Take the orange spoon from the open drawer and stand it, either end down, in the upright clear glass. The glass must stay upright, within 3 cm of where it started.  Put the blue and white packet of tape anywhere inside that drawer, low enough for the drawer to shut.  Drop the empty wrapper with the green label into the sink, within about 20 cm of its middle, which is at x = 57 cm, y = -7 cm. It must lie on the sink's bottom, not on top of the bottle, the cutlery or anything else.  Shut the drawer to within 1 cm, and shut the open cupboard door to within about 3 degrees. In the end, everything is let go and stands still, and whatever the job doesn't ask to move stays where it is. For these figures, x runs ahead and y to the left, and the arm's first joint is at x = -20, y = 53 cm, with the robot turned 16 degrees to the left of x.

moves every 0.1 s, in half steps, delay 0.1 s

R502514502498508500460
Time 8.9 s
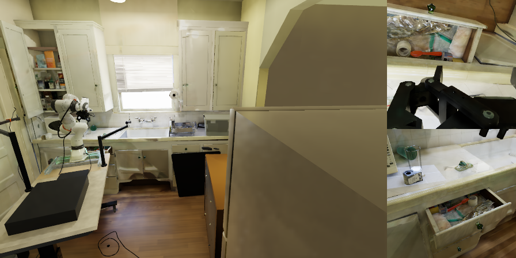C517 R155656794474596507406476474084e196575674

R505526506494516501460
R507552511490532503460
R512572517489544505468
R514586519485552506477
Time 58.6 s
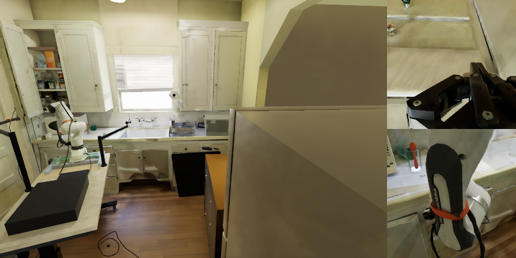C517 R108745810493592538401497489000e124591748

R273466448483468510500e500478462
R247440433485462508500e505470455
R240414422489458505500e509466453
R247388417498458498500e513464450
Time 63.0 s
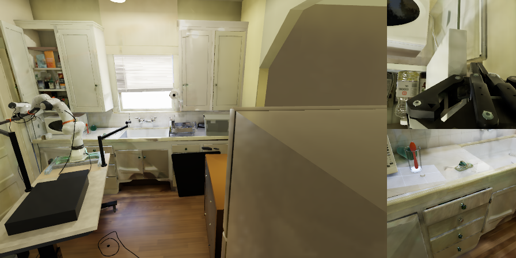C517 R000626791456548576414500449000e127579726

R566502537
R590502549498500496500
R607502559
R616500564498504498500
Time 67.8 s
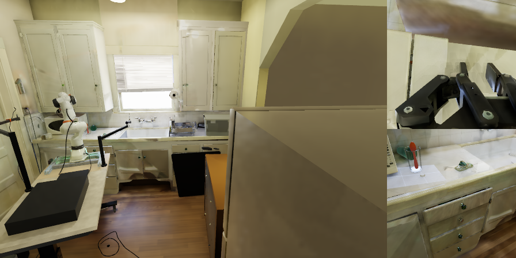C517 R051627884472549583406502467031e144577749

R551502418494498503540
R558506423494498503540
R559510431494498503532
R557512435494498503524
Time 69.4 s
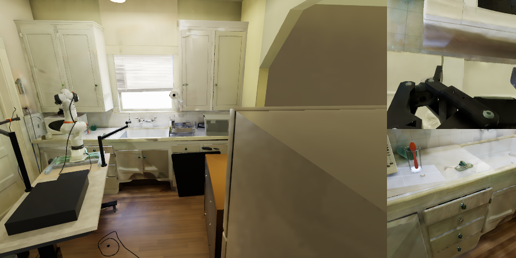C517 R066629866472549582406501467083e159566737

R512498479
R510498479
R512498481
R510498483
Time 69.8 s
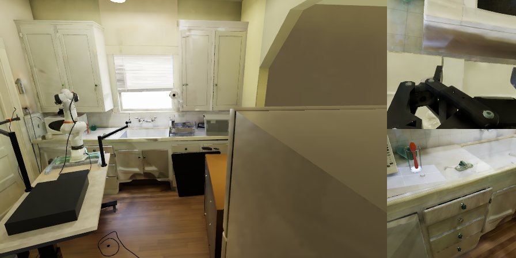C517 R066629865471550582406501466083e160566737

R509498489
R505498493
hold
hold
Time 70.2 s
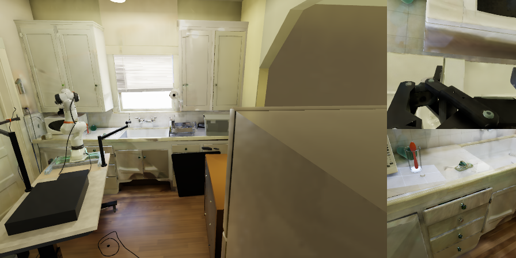C517 R068628863471550581406500466083e162565736

R496502502
R496502502
R496502502
R496502502
R496500502
R496500502
R496500502
R496500502
R496500502
R498500504
R498500504
R498500504
R498500504
R498498504
R498498504
R498498504
hold
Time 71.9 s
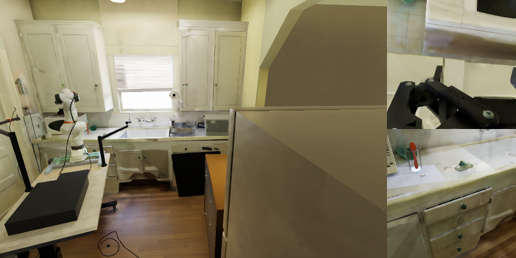C517 R068629863471550582406501466083e162565736

hold
hold
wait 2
R506502503500502502500e500500500
R517512510496506502500e500500504
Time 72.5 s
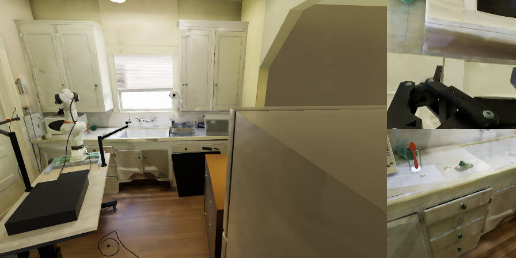C517 R067629863471550582406500467083e162565736

R534526520490512505500e499502506
R556544534485520508500e497504512
R577562542477528511500e498506516
R598580548473534513500e498506522
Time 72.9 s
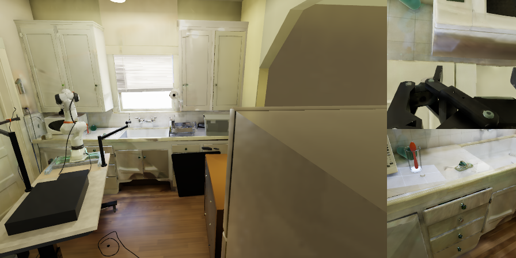C517 R074633868477553581403494476083e161566738

R618596549468540516500e501508526
R636608547464546518500e503508530
R652618544462550520500e508510533
R663624536460554522500e512510535
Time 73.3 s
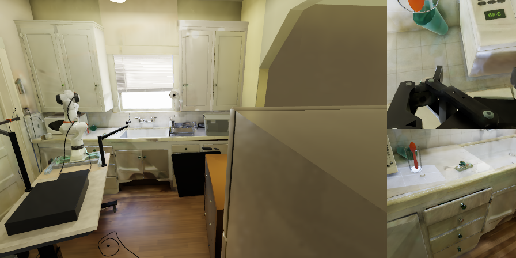C517 R091646877488563576401483499083e161567742

R674630527459558527500e516512538
R681634516457560529500e520512540
R684636504457562531500e524514540
R682634492459564533500e531514541
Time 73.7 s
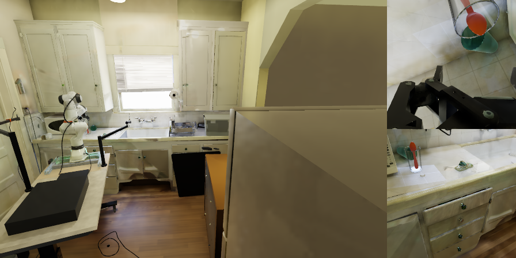C517 R123668884502579561413471540083e163570750

R675630479462564534500e534514538
R667624466464564536500e538514536
R654618455466562536500e540512532
R639608449469558534500e541512528
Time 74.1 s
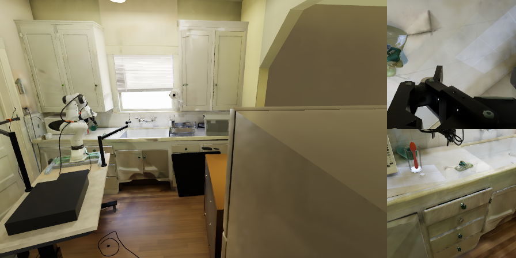C517 R148686883505589545436468570083e167573757

R623596444473554533500e541510524
R604584442477550531500e540508518
R586570444481544528500e538506512
R569556448483536524500e531504507
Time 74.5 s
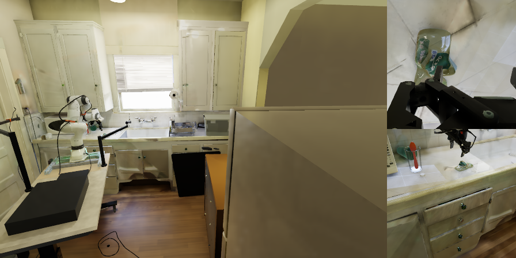C517 R168701877501595532467470589083e173575762

R547540455486526518500e525500503
R528524465491516513500e516498498
R509510475495508509500e509496493
R500502480496502504500
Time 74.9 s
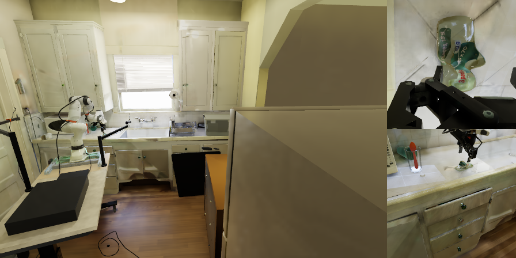C517 R177708873498596527483473595083e177577764

R496498482
R496498482
R498498482
R498498482
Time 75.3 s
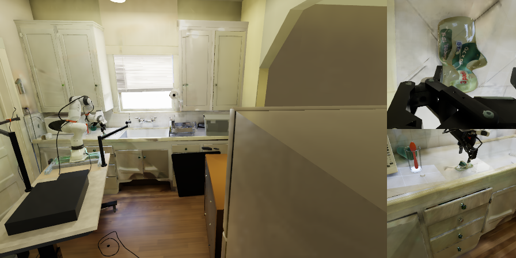C517 R176708873497596526484474595083e177577764

R500496484
R501494488
R501492490
R501492492
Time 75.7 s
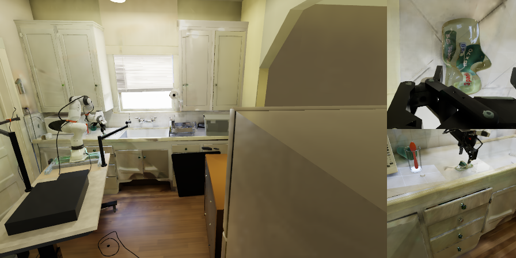C517 R176709871496597525484474595083e177576764

R502494496
R500496498
hold
hold
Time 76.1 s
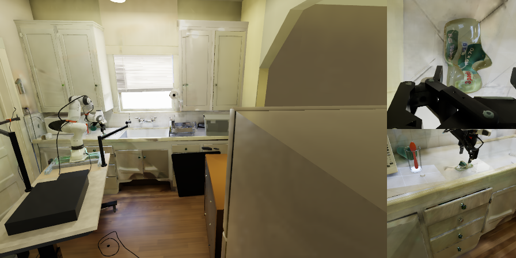C517 R176708870496597525484474595083e177576763

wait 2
R501514506
R501524508
R502546514500502500500
R500564520
R501568524
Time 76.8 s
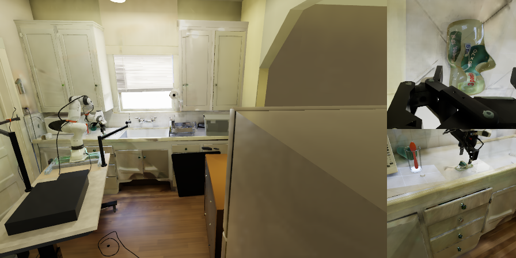C517 R176711869496597524484476596083e178577764

R501566530
R501552532
R501540532
R501528530
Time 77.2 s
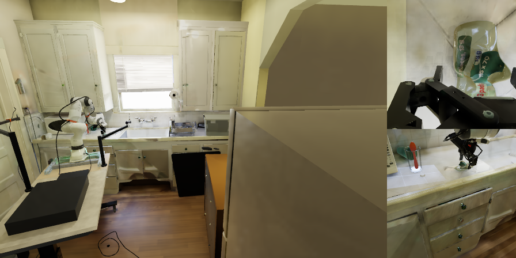C517 R176719869496597523485477596083e178580768

R501522528
R501516526
R501514524
R501512524506502499460
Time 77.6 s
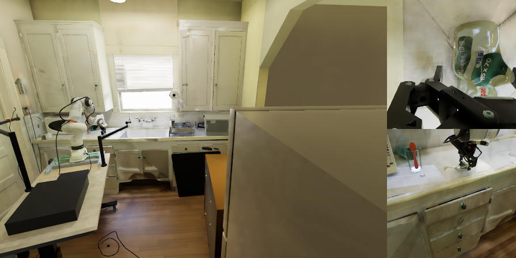C517 R176720870496597523485477596083e178581770

R501512524506502499460
R501512524504502500460
R500512522504500500460
R500512518504500500460
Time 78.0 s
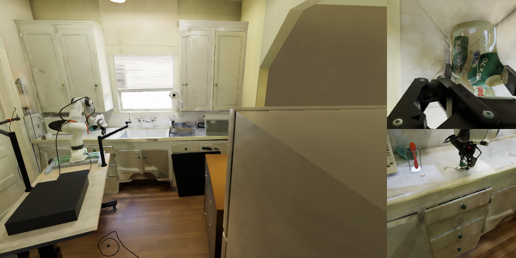C517 R177719872496597525485475596055e178581770

R499520508500500500460
R496526502500500500460
R496530496498500500460
R498532496498500500460
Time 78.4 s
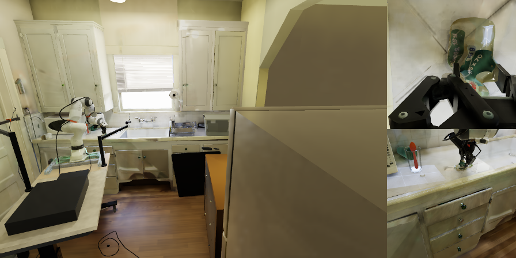C517 R177717873496596526485473595045e178581770

R497532494498500500460
R497534494498500500460
R497534494
R495534494
R497534494
R497534494
R497520492
R499508492
R508482483
R515456476
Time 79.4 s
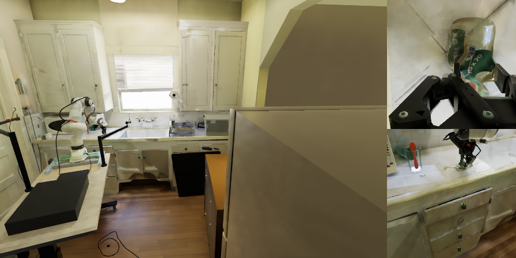C517 R177717874496596527485473595042e178581769

R526434463496500500460
R531416452496500500462
R523430455496498500463
R514450460496498500463
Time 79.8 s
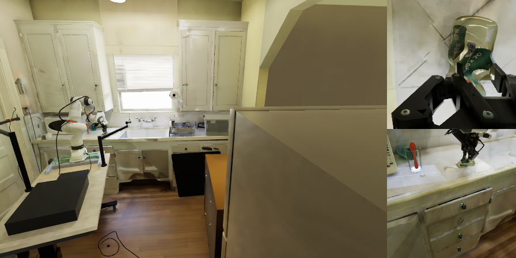C517 R181708872496596527486473595037e179577765

R502474466
R497490472496500500465
R497496476496500500474
R498496480496500500479
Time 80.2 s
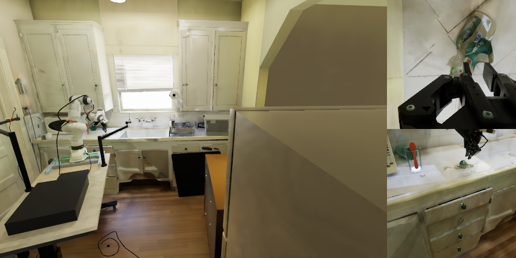C517 R182706870496596527485473595012e179575761

R500500500500500500488
R500500500
hold
hold
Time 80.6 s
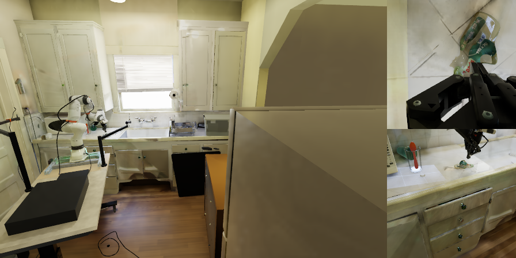C517 R182706869496597526486474595000e179574760

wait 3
R497504508498506500540
R491506511494510501540
R482514520486522500540
R475520527480532500540
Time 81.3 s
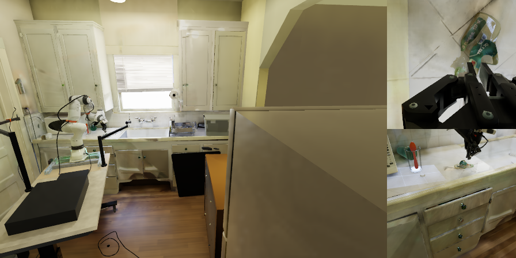C517 R181706869496597524489476596019e179575761

R472526539475538497540
R475532545474542497540
R481538548475540495540
R487542548477536492535
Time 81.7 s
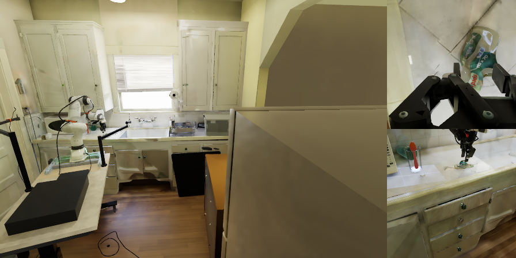C517 R174708871497599513507487599052e176578765

R498536540483526492527
R502536534487518491519
R505534530489514491511
R505532526491514491500
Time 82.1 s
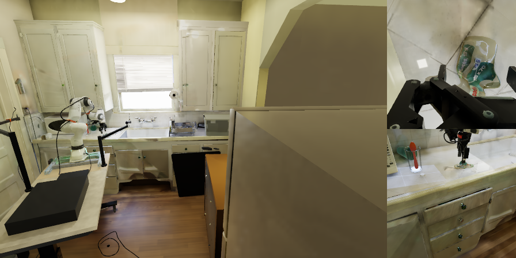C517 R172712874498600506517494598079e174583771

R507526523493510493500
R506526521495508492500
R508526517495506492500
R506526517495506492500
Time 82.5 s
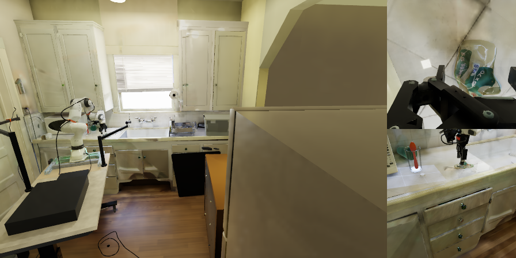C517 R171715876498600505520496598079e173585773

R506528515497506492500
R506524515497504492500
R506518515497504492500
R508514515497504492500
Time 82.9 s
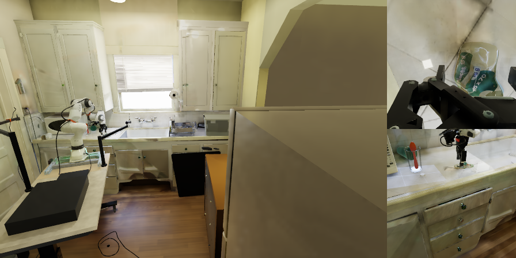C517 R171717876498600504520496598079e173586774

R508512515499504492500
R509510513499504492500
R509510513497504492500
R509510511497504494500
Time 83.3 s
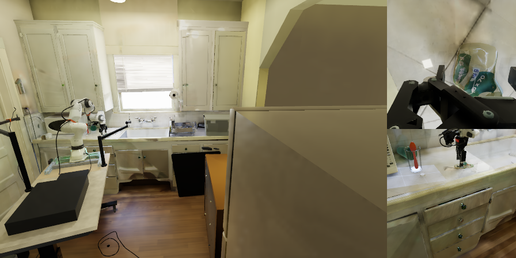C517 R171717877499600504521496598079e172587775

R507508507
R504504504
hold
hold
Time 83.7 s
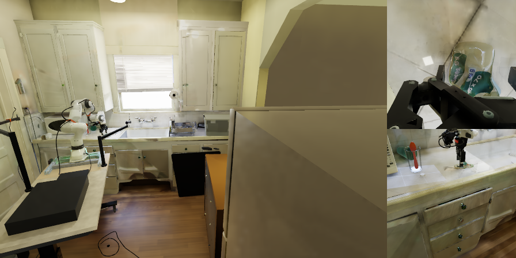C517 R172719878501600503522497597079e172589777

hold
hold
hold
hold
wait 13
